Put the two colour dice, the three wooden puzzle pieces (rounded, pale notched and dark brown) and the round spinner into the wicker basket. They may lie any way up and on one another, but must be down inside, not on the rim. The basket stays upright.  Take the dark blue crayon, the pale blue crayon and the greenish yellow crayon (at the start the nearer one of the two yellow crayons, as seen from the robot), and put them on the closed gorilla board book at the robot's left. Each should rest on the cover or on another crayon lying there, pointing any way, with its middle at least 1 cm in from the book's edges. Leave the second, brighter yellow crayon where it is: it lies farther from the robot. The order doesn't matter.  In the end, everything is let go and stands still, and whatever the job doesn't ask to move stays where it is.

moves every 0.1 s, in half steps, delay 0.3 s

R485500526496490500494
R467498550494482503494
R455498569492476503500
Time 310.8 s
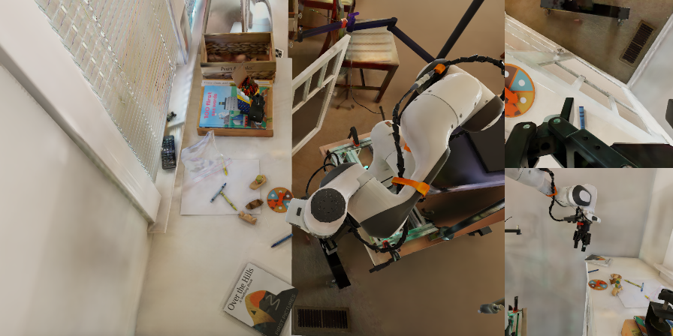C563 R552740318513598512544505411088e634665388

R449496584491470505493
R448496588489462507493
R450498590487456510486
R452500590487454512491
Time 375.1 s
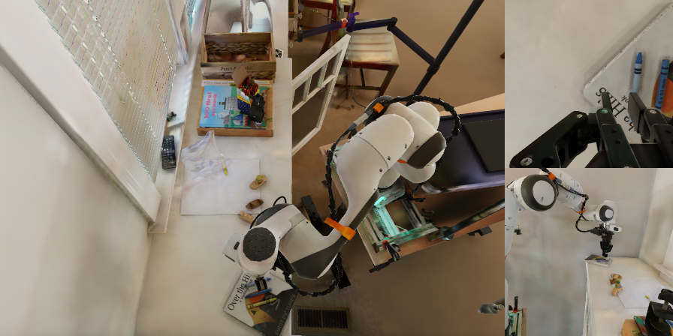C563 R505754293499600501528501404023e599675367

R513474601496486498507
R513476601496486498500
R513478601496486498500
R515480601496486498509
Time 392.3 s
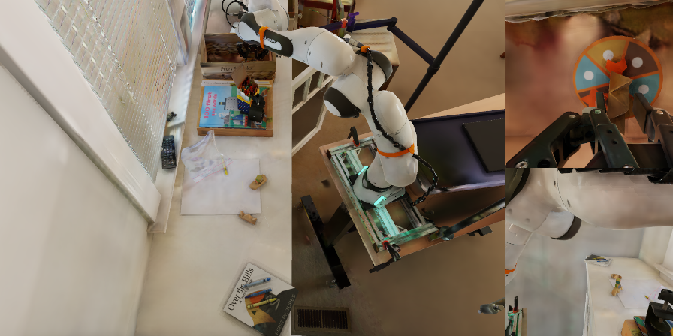C563 R497763511486599500599514495033e580687416

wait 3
R504472500
R508444499
R517404490
R525370475
R540354445
R548352422494502497500
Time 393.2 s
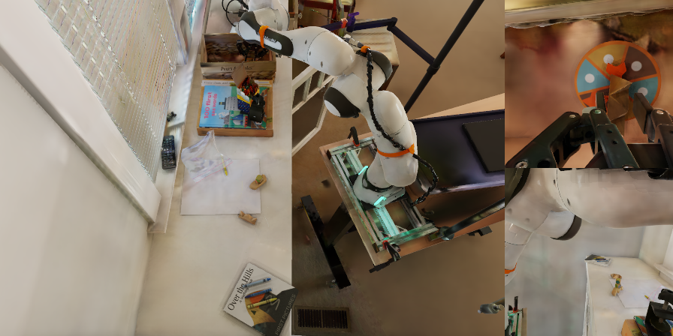C563 R497760513485599502599515495033e580687415

R553372399494508497500
R556392387492514497500
R555422383490520497500
R553444383488522497500
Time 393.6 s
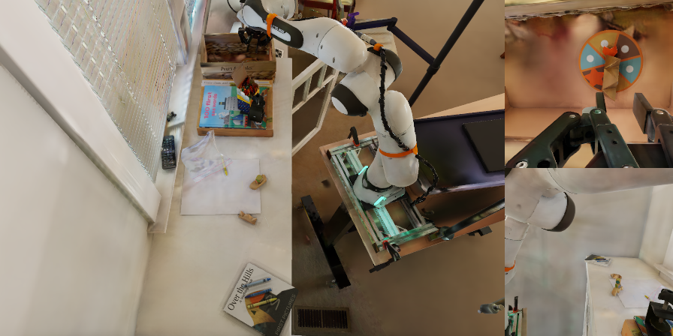C563 R500743510485599503599515497033e584683414

R553462385488526497500
R552468386487526495500
R549472384488528497500
R547472384490530497500
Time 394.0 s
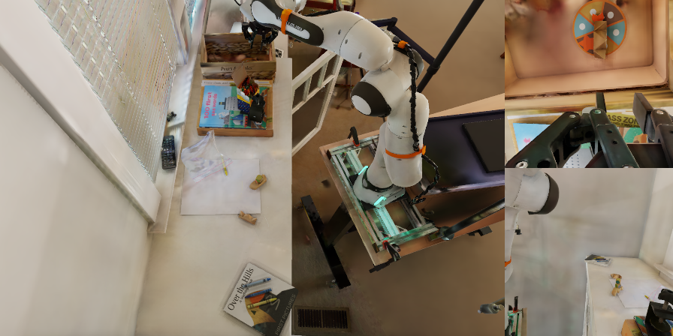C563 R505727496486599504598514488033e597674407

R545476380490532499500
R543476378490532499500
R541478379490532499500
R539480381490534499504
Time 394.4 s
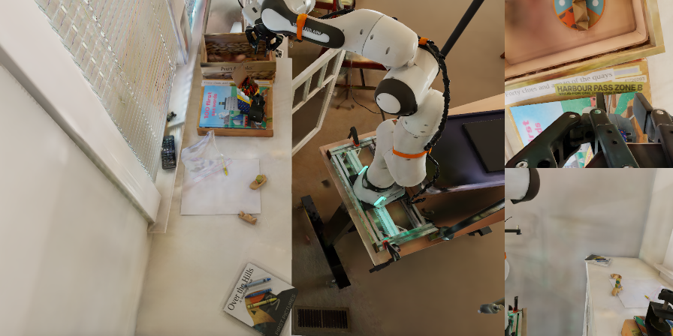C563 R509722482488599503596512474033e609669404

R539484383492536497500
R537486385492536497500e582494495
R536490387494538497500e574496492
R534492392495540494500
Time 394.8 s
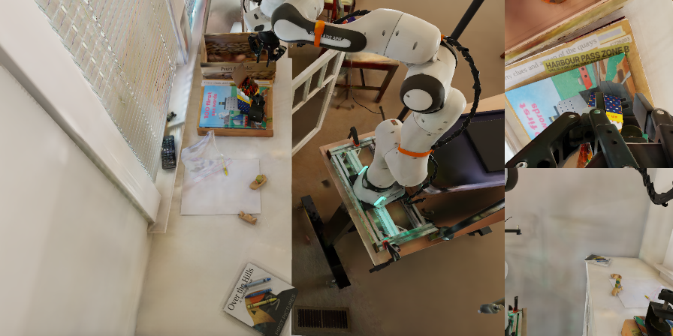C563 R511719467488599502590511459035e621666404

R535494397497542494500
R533496400497542494500
R531498402497542494500
R527500402497544494500
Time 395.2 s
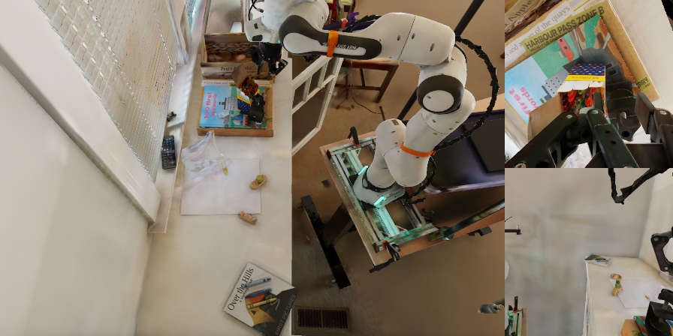C563 R512718450489599499582509443037e629666403

R525502405499544492500
R522506407499544492505
R520510409501544492505
R518516411501546492500
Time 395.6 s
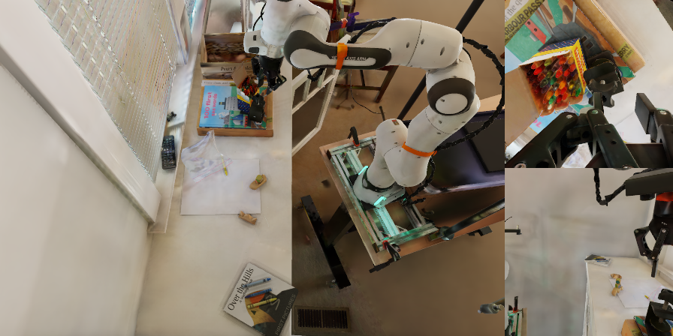C563 R511717435490599498569506428037e633665402

R516520412501546494500
R512524414501546494500
R510528414500546496500
R504530413500544496500
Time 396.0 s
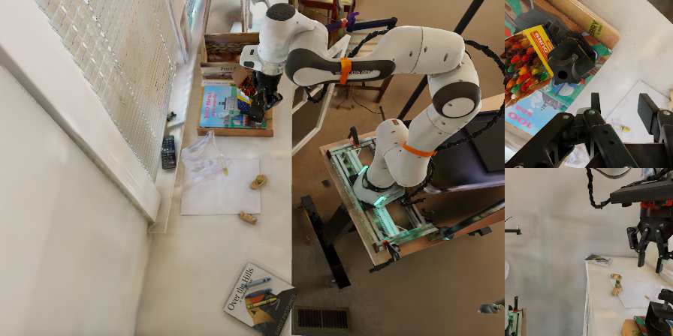C563 R511719420492600499553503415042e634665400

R500532411500544498500
R496534410498544498500
R492534408498544498500
R488536409498544498505
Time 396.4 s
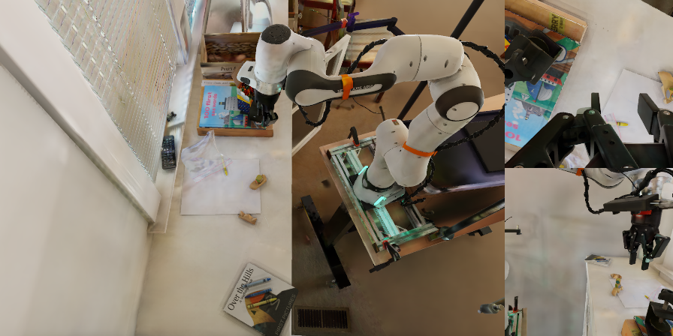C563 R511724407495600500534501406042e634665398

R488538409500542498505
R485538407500542498500
R487538407500540498500
R487538407498540498500
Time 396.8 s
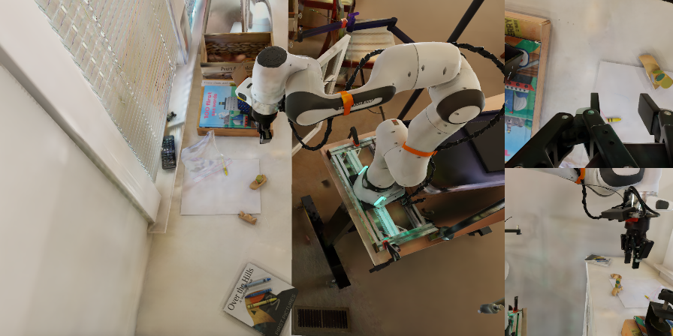C563 R509729393496600500515500401045e632665396

R488538409498540498500
R488538409500538496500
R488538409500536496500
R485538407500536496500
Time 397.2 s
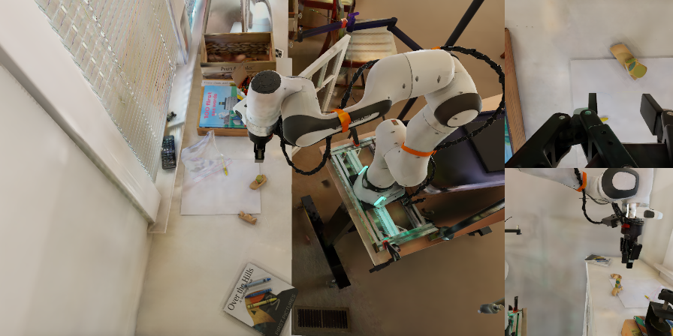C563 R507735379497600500496500400047e628665393

R482536407500534498500
R480534408500532498500
R480532408500532498500
R480532408500528498500
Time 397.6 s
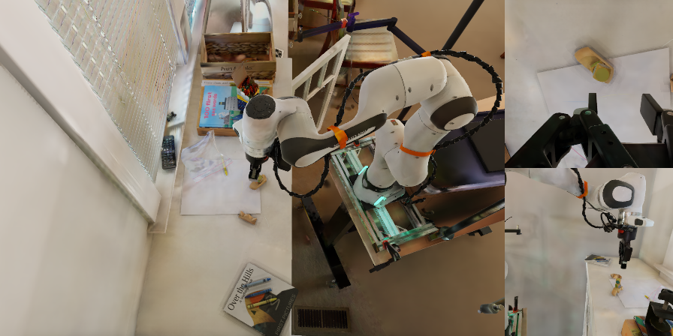C563 R505741366498600500480500402047e623665391

R480530416500526498500
R484526425500522498500
R485520437500518498500
R489512453500514498500
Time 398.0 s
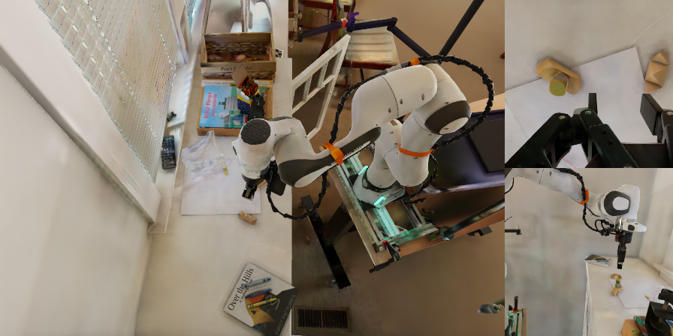C563 R503747353499600500467500406047e618666388

R490510461500512498500
R492508467500510498500
R492506469500508498500
R495506470500506498500
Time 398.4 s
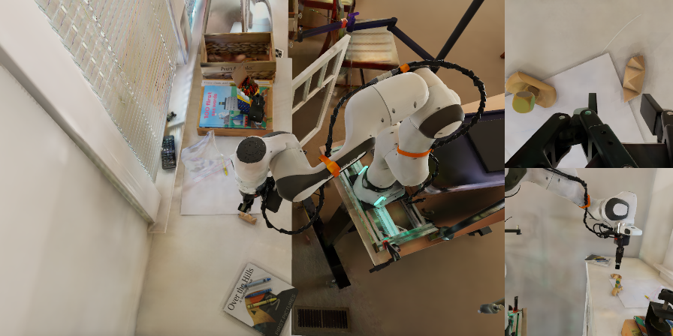C563 R501751345499600500461500408047e613667386

R495506470
R495506472
R497506472
R497504476
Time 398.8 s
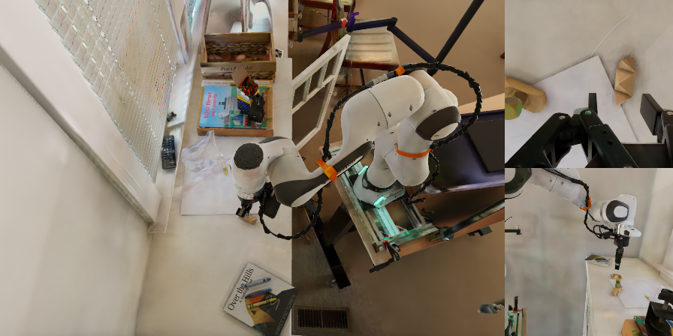C563 R500753342500600500459500409047e611668385

R498500480
R498496484
R501494488
R501494490
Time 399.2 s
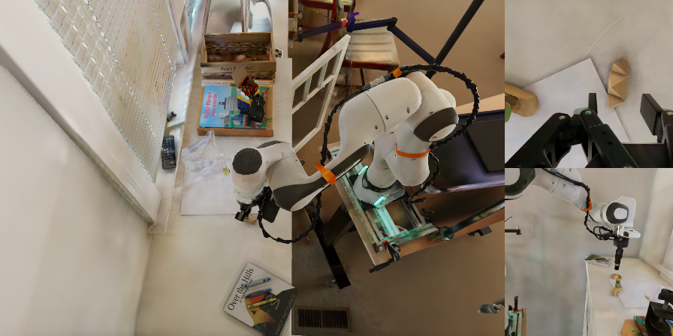C563 R499755339500600500459500409047e609668384

R501494490
R501494490
R501496490
R503498494
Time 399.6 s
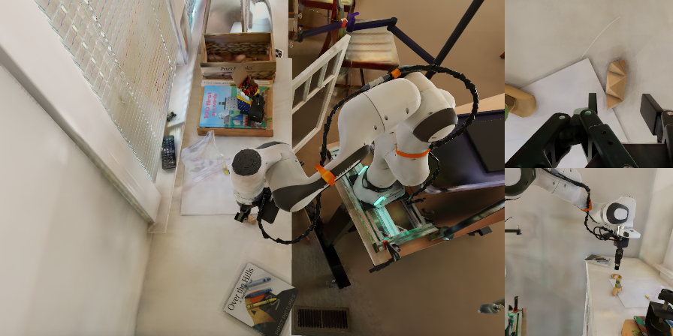C563 R499755339500600500459500409047e609668384

hold
R504500502
R504500504
R504498504
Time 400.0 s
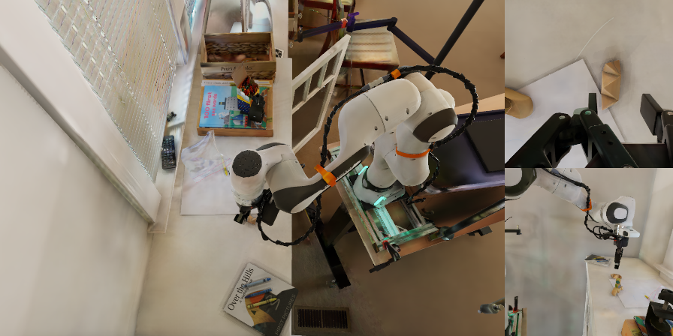C563 R499754337499600500457499410047e609668383

R504498504
hold
hold
hold
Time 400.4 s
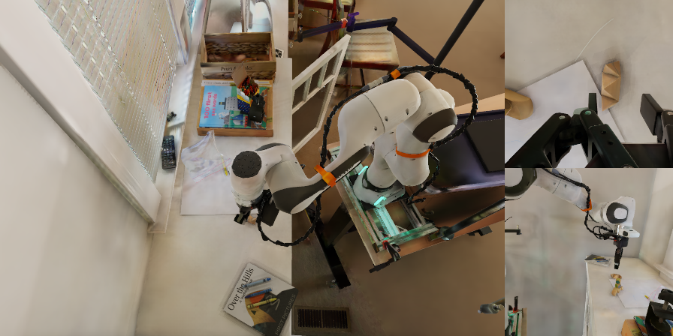C563 R499755337500600500457500410047e609668383

hold
R498522502500502502494
R498542502500502502494
R498552502
R496558502
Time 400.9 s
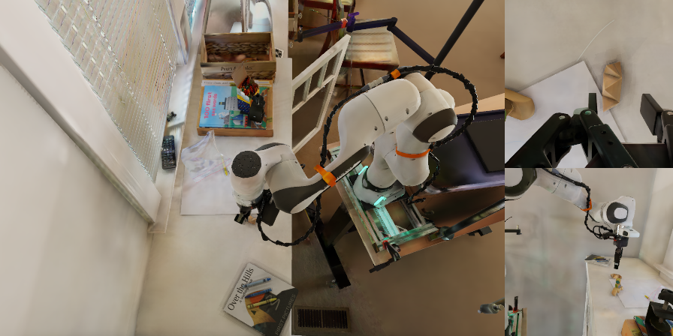C563 R499755337500600500457500410046e608668383

R494552501
R494544501
R494536503
R496530502
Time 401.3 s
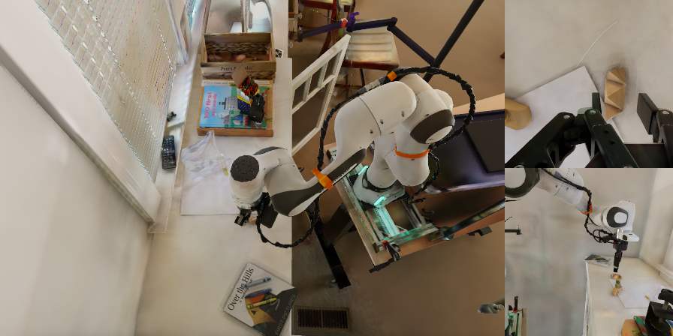C563 R500759338502600500456501410040e607669383

R496524502
R496522502
R496524502
R496526502
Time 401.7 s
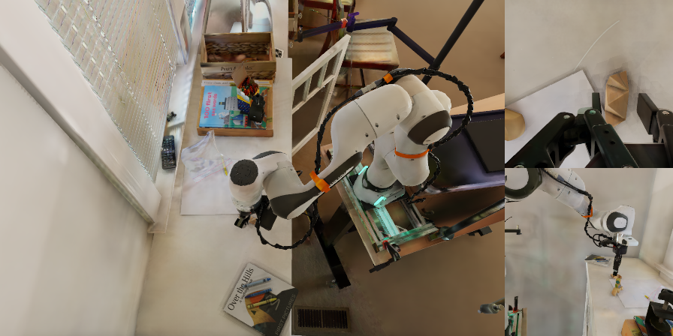C563 R500765337502600500456501410040e606669382

R496522502
R496518502
R496512502
R496510502
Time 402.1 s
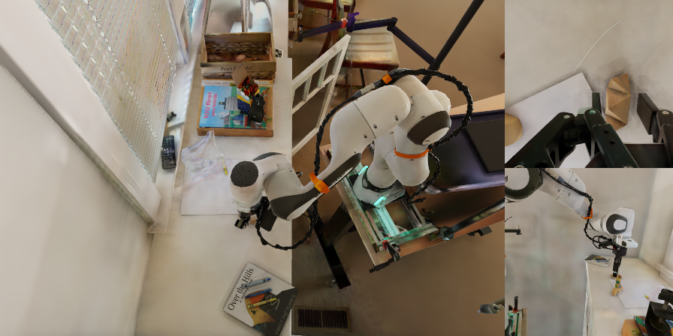C563 R500767337502600500456501410040e605669382

R496508502
R496508502499500506460
R498508504500500504460
R501504506500500502463
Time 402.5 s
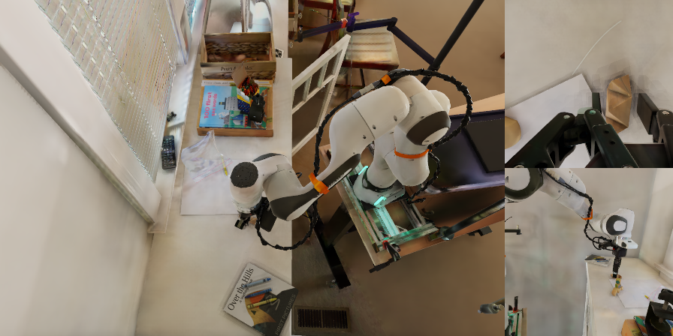C563 R499768337502600500456501410040e605670382

R502500504500500502474
R502498504500500502480
R502498504502500502480
R504498504502500500480
